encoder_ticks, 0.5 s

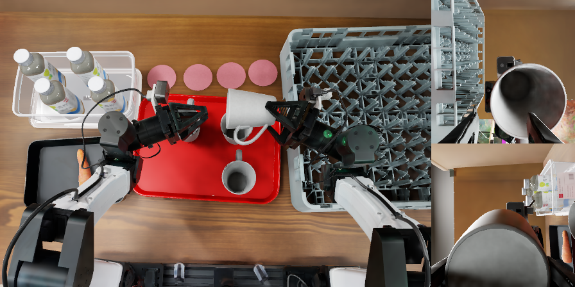R joints 1 95 37 65 -64 99, 365 -90 245, 41 91 5, -4 7 -100, 67. L joints -5 100 40 59 62 -89, 370 53 223, 35 -94 0, 2 0 100, 38. Camera 145 5 880, 23 2 -97, 2 -100 -2
2059,3132,2466,2790,1325,3173,67,1987,3183,2498,2714,2758,1039,38

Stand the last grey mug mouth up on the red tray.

2061,3125,2467,2792,1332,3171,26,1987,3183,2498,2714,2758,1039,38
